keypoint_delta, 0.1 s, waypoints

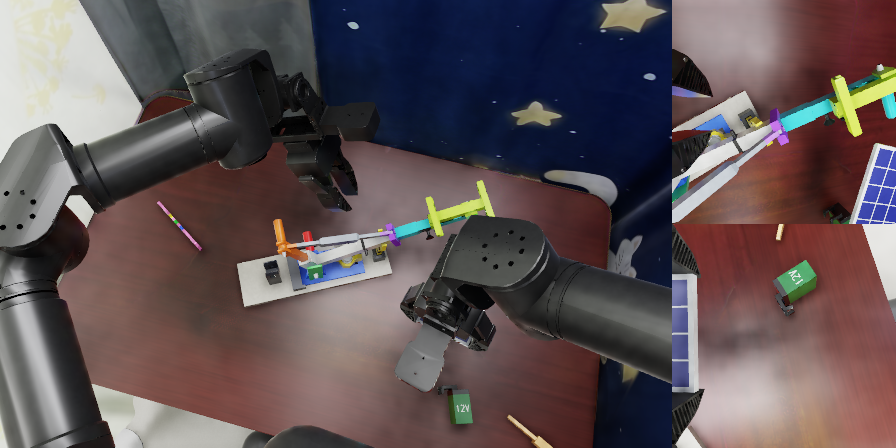R 168 815 139, 13 99 -8, -86 16 48, 84. L 16 815 359, 41 86 -29, -31 -16 -94, 28. Camera 969, 0 93 36, 100 0 0

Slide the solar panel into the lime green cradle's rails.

R541485499501495559559495471 L500500500499500495501501504
